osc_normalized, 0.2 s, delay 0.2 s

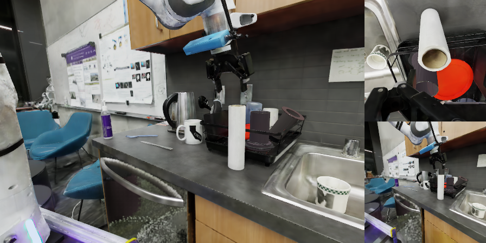R 396 -434 375, 27 -15 -95, 52 86 1, 89. Camera -178 -491 394, 91 36 -19, 36 -93 -3

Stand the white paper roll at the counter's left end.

[0.001, -0.006, -0.016, 0.009, 0.008, -0.021, -1.00]
